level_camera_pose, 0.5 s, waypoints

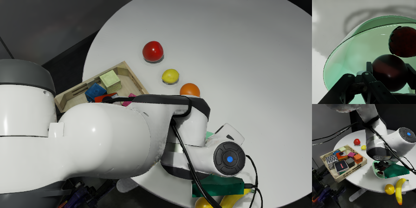R 138 939 343, -3 93 36, -100 -2 -5, 53. Camera 986, 0 87 49, 100 0 0
R534735336497593536400498495053

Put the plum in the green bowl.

R535739338498593536400500496013
